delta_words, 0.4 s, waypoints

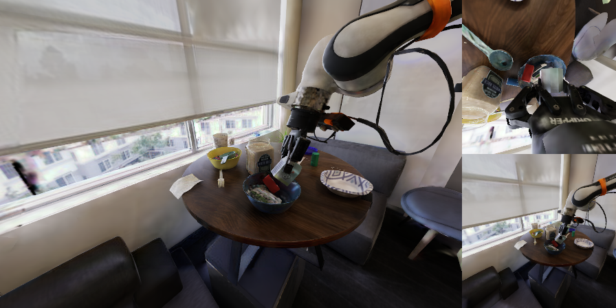R 145 220 405, -35 92 -18, -7 -22 -97, 51. Camera 348, -3 38 92, 100 7 0

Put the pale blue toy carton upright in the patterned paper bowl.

R right 116 down 9 away 28 tipnear 1 cw 11 tipright 24 close 40
